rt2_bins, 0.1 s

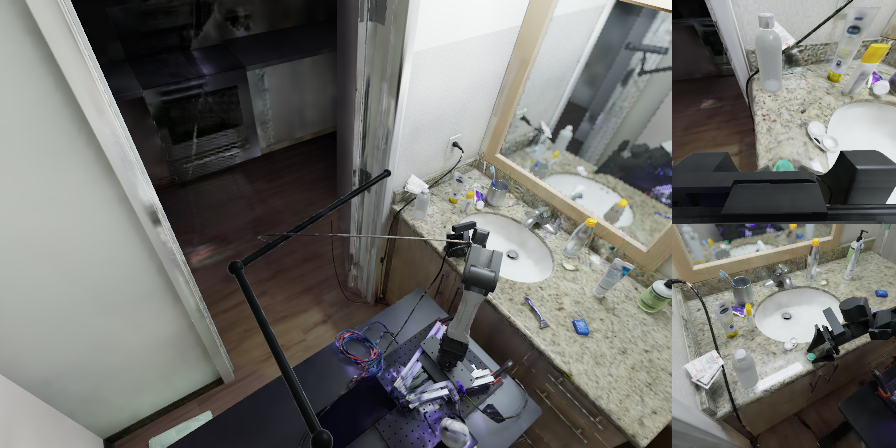R 343 327 11, 26 84 -48, 96 -29 1, 47. Camera -613 -234 1185, 39 58 -72, 83 -56 0

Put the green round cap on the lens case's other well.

0 128 128 128 128 128 128 189
